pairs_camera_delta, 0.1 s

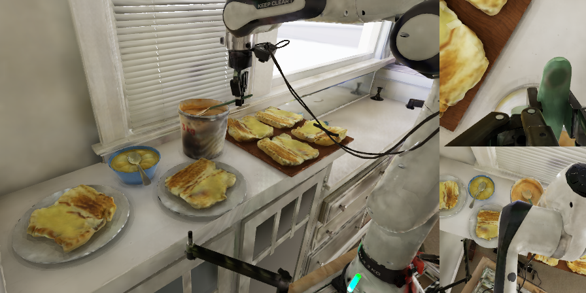R 67 -150 925, 3 87 49, -33 47 -82, 21. Camera 543, 2 -86 -50

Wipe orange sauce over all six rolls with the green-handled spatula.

position x=+4 y=+6 z=+0 rotation rx=+0.2 ry=+0.2 rz=-0.2 grip=-21
